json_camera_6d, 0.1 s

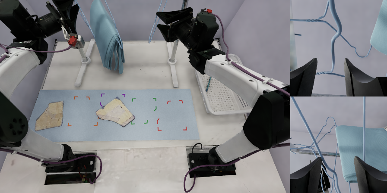R 64 -301 544, -46 -79 40, 12 39 91, 50. L -250 -334 494, 79 -57 24, -14 22 97, 40. Camera 692, 3 -44 -90
{"right": {"position": [0.064, -0.301, 0.544], "rotation": [0.879, -0.471, 0.080, 0.123, 0.385, 0.915], "gripper": 0.050}, "left": {"position": [-0.250, -0.334, 0.494], "rotation": [0.603, 0.792, -0.092, -0.138, 0.217, 0.966], "gripper": 0.040}}

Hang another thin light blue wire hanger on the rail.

{"right": {"position": [0.070, -0.307, 0.492], "rotation": [0.875, -0.481, 0.061, 0.069, 0.248, 0.966], "gripper": 0.050}, "left": {"position": [-0.258, -0.330, 0.490], "rotation": [0.608, 0.788, -0.092, -0.139, 0.221, 0.965], "gripper": 0.040}}
